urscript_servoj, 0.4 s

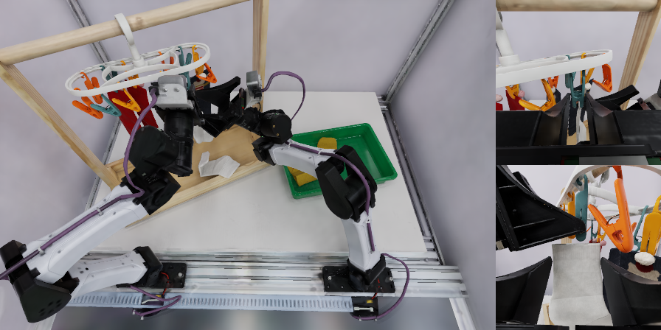R joints 41 123 88 84 -37 35, 329 145 395, -2 79 61, 100 2 1, 72. L joints -46 63 59 26 -44 16, 325 158 449, 96 2 27, 2 -100 0, 19. Camera -121 8 864, 51 2 -86, 2 -100 -1
servoj([0.7214, 2.1418, 1.5429, 1.4605, -0.6526, 0.6160]) # right
rq_move(44) # right
servoj([-0.7951, 1.1034, 1.0371, 0.4498, -0.7701, 0.2841]) # left
rq_move(198) # left

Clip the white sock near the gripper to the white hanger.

rq_move(59) # right
servoj([-0.7958, 1.1075, 1.0325, 0.4327, -0.7629, 0.2766]) # left
rq_move(220) # left
